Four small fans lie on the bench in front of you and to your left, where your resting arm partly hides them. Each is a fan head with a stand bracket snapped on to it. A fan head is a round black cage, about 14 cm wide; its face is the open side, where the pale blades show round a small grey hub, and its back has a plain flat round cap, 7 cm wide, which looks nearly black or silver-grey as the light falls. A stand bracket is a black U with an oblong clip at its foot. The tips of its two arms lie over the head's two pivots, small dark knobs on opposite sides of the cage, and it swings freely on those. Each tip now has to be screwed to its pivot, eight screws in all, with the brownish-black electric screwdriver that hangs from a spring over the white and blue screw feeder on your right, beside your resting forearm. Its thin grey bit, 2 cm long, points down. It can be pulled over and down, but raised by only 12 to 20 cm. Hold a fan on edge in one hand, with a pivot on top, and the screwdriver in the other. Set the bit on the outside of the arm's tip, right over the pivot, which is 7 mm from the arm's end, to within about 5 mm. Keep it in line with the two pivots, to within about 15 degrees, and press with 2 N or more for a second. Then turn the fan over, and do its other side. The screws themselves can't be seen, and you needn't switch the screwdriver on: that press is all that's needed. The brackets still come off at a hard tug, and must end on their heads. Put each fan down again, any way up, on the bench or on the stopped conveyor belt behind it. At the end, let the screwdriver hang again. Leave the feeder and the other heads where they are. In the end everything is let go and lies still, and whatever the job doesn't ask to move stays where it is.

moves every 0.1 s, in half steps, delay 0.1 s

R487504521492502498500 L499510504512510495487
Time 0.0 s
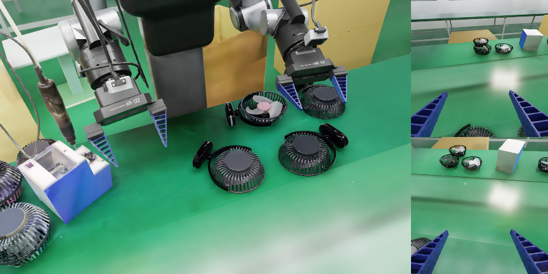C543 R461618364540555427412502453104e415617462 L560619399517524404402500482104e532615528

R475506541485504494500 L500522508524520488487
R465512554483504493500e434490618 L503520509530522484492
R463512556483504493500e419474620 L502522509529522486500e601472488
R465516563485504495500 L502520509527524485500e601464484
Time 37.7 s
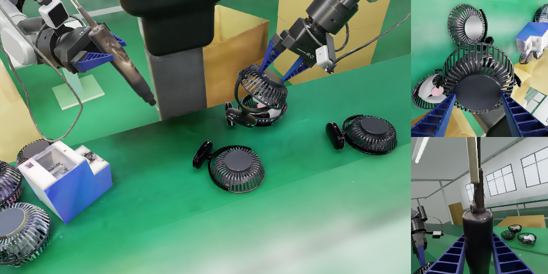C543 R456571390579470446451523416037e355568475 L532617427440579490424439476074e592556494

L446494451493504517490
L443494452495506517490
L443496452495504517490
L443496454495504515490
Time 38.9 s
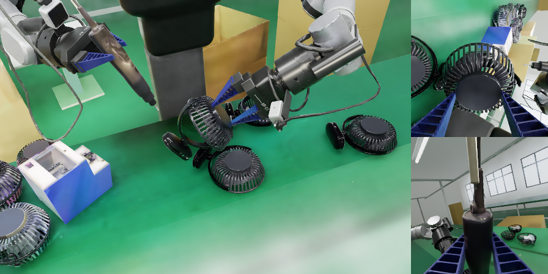C543 R456571390579470446451523416037e355568475 L500625401416553491447416491074e573581468

L472522483497502510490
L472512490500500508490
L464506487497502510490
L457506489497502512490
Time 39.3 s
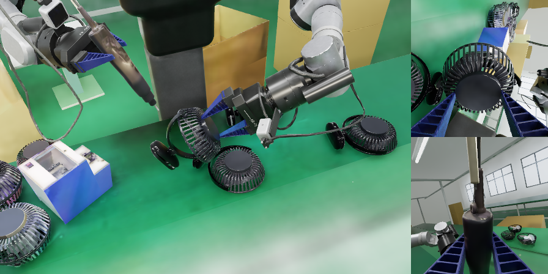C543 R456571390579470446451523416037e355568475 L493631398412547491453412494074e565585464

L476502491498502508490
L479498494498502508490
L479494494498500508490
L478492496498500506490
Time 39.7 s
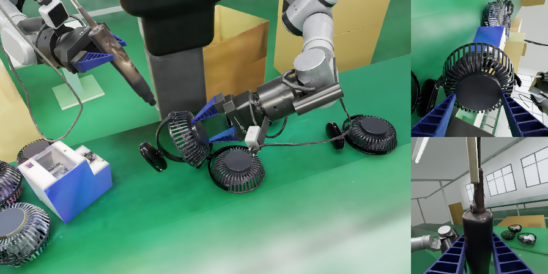C543 R456571390579470446451523416037e355568475 L487633397410542492458409496074e560588462

L483494495498500506490
L483494495
L483494495498502506490
L483494495498502506490
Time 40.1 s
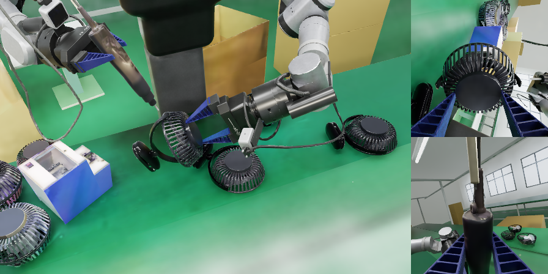C543 R456571390579470446451523416037e355568475 L484633397409540492460408497074e558589462

L487492494
L493490494
L497490495
L497490497
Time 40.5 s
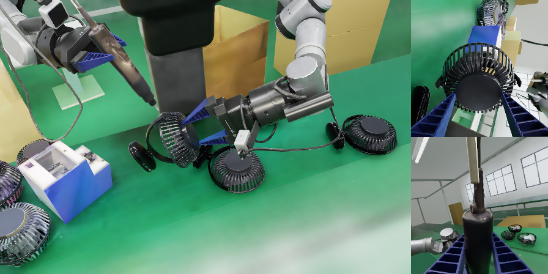C543 R456571390579470446451523416037e355568475 L482633397408539493461408497074e557589461

L497490497
L499494498
L501496498
hold
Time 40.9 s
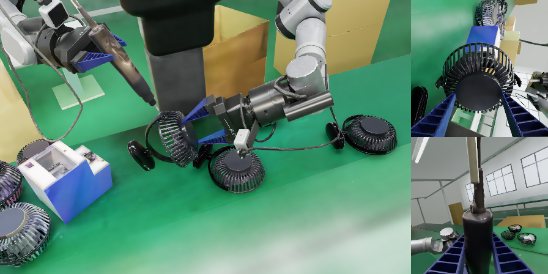C543 R456571390579470446451523416037e355569475 L482632396408538493462407497074e557589460

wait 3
R502508501
R504514501
R504514501
R504510501
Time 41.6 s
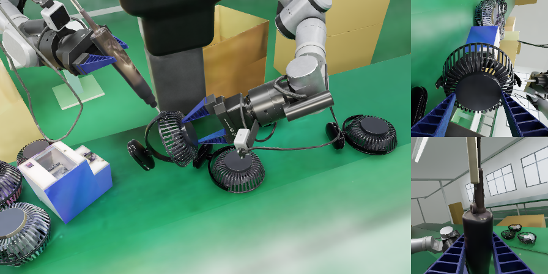C543 R456573390579470446451523416037e355570475 L482632396408538493462407497074e557589460

R502510501
R502510501
R502512501
R502510501
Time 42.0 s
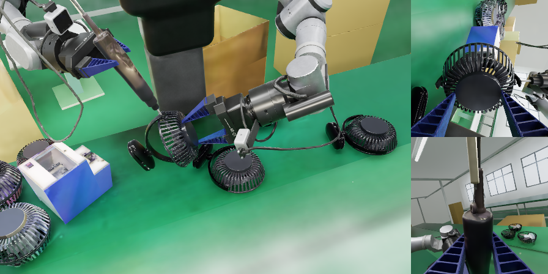C543 R457575390579469447451523416037e356571475 L482632396408538493462407497074e557589460

R500508500
R500508500
R500506500
R500506500
R500506500
R500506500
R500506500
R500506500
R500506500
R500506500
R500506500
R500506500
R500506500
R500506500
R500506500
R500506500
R500506500
R500506500
R499498498
R497492497
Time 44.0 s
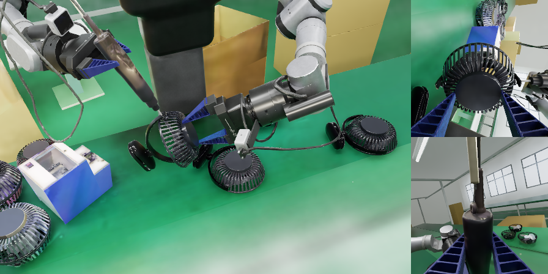C543 R457575390579469447452523415037e356571475 L482632396408538493462408497074e557589461

R494488498
R494488498
R495486496 L504506499
R498486499 L504506499
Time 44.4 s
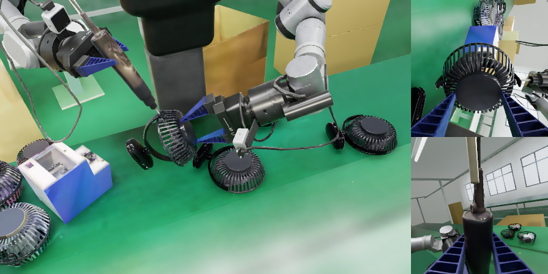C543 R456574390579470446451523416037e355570475 L481631396407537493463407497074e556589460

R501486498 L504506499525490501490
R501484498 L504506499549480502490
R501484498 L501504502547482503490
R502488501 L502504501565474505490
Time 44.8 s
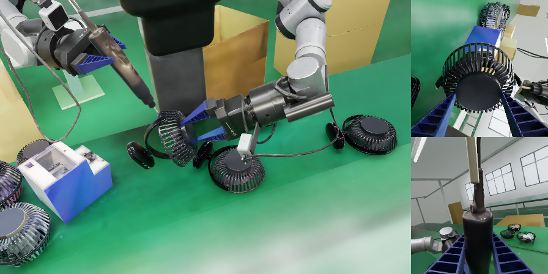C543 R456572389579470446451523416037e355569475 L481631396407537493466410474074e556589460

R502492501 L504504499594462507490
R502492501 L504506499603458505490
R502492501 L504506501603458505490
R502492501 L503504503602460507490e509508513
